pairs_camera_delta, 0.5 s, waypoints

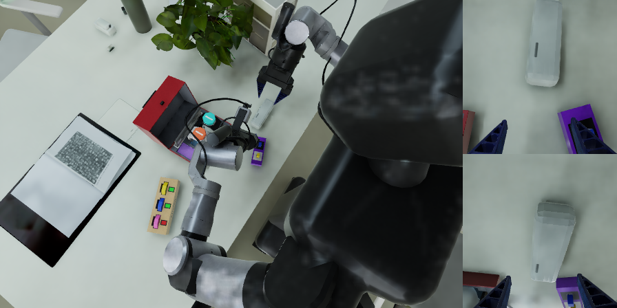R 136 -209 925, -21 52 83, 90 43 -4, 61. L 59 -81 904, 36 -34 87, 90 36 -23, 60. Camera 918, 0 -27 -96

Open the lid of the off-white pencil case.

R: position x=+15 y=-7 z=+25 rotation rx=-6.7 ry=+3.4 rz=+5.6 grip=+1 | L: position x=+21 y=-17 z=+29 rotation rx=+3.7 ry=-3.6 rz=+7.7 grip=+1
